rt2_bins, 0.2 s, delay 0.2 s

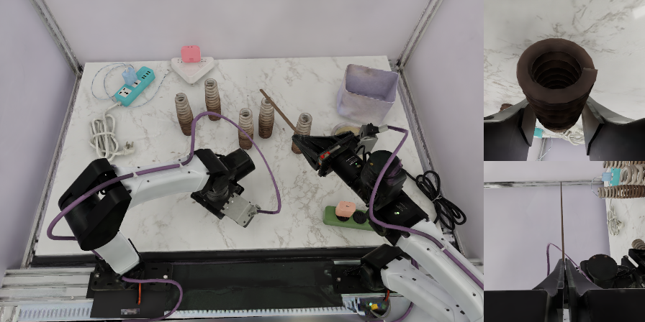R 237 -102 297, 81 58 -2, -2 -1 -100, 3. L 221 120 55, 19 3 -98, -80 58 -14, 47. Camera -184 15 936, 49 1 -87, 2 -100 -1

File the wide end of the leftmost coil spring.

0 128 128 128 128 128 128 255 127 129 128 130 129 127 247
